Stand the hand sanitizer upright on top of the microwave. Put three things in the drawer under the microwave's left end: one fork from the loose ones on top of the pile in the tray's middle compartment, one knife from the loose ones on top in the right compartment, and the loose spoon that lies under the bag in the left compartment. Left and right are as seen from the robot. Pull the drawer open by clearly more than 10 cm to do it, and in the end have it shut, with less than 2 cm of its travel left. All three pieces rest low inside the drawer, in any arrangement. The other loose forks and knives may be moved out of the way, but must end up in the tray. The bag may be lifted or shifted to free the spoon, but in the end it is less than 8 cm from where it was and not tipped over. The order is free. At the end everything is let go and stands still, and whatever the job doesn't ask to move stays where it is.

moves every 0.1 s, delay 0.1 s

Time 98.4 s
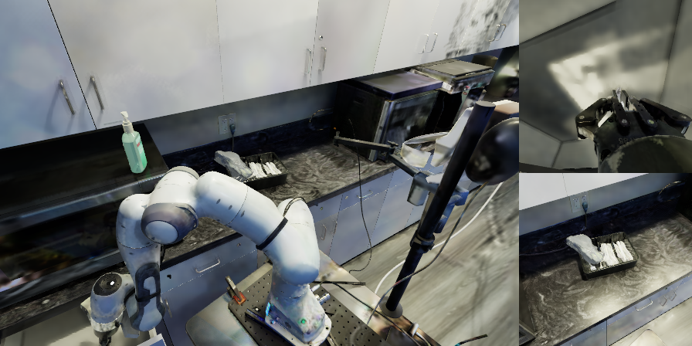C536 R369761354471595494522500402018e450611374

R514448505501500495500
R526427511502501490500
R536411517503501486500
R552407528504500485500
R565410535504500485500
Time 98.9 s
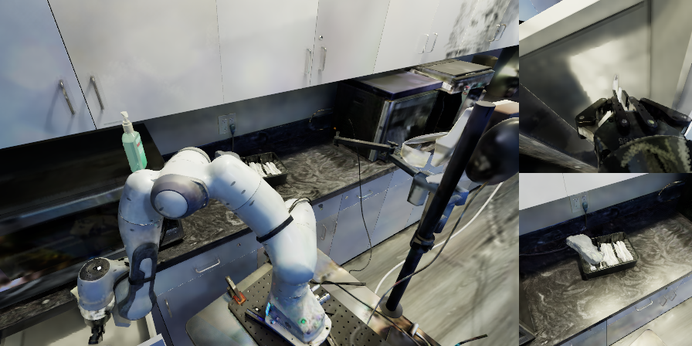C536 R370741356476597496519500402018e458597380

R581423542503501485500
R590435545503501486500
R595446548503501488500
R597451550503501489500
R597453551503501490500
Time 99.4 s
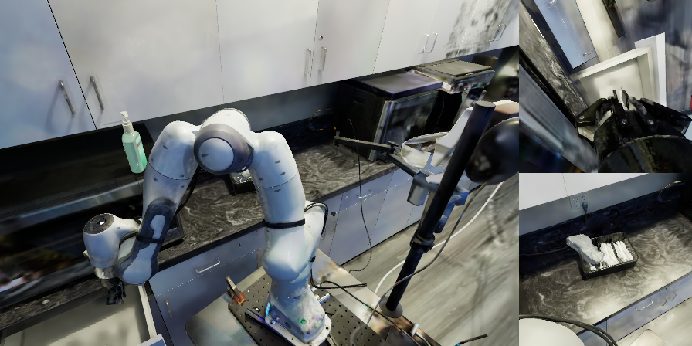C536 R392715372489599500515501401018e484573384

R596453551504501490500
R594452551504501491500
R593451550504502492500
R590452550504503493500
R588453552504503494500
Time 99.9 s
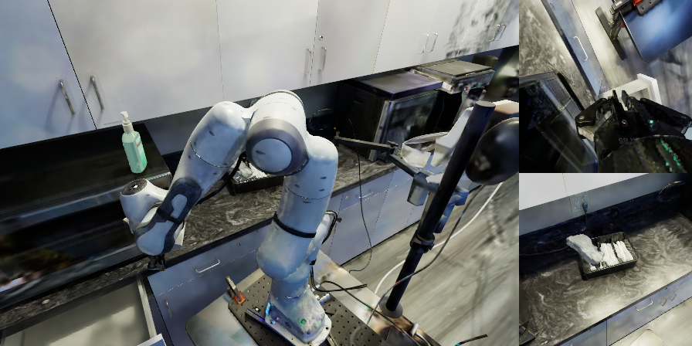C536 R422699393501600504511503401018e512562370

R586457554503506495500
R583461555501508496500
R579467559500512497500
R575473563500515498500
R570482569500520499500
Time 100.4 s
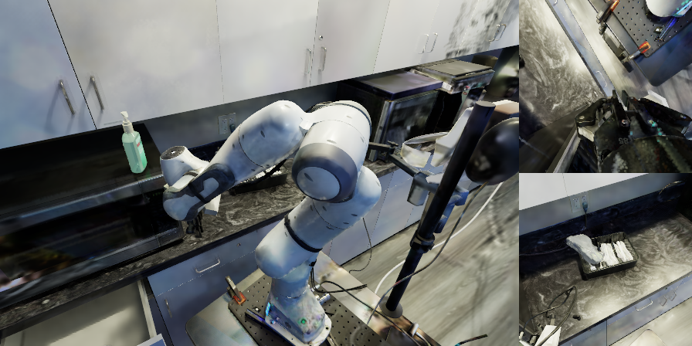C536 R451684416508599507497508400018e534563355

R566490574499524501500
R558499578499528502500
R552505583499531502500
R540511589500532503500
R531516595501534502500
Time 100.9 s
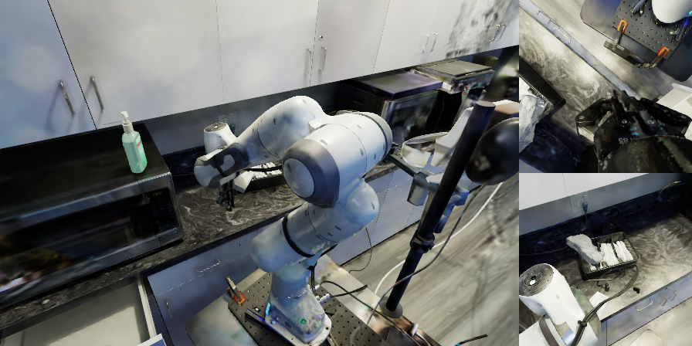C536 R475680444507600507462509408018e534563353

R523521599502534502500
R518525603502533501500
R514529605503533500500
R511531607504532500500
R508532607504532500500
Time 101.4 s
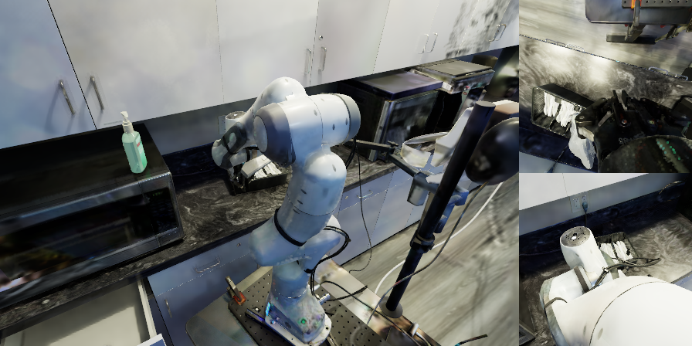C536 R487684478508599511426513434018e523561376

R507533606504531500500
R502534597503526499500
R498536589502521499500
R491537575499514498500
R487537564496510497500
